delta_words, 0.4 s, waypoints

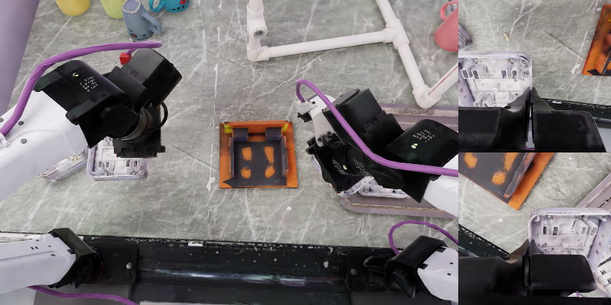R 171 608 172, -24 93 29, 81 3 58, 2. L -163 564 208, -7 95 31, 100 7 4, 2. Camera 706, -2 94 34, 100 2 0

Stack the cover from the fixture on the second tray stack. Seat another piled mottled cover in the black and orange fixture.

R right 83 down 14 away 6 cw 37 tipright 1 close 2 L right 92 up 2 near 16 cw 40 tipright 2 close 2
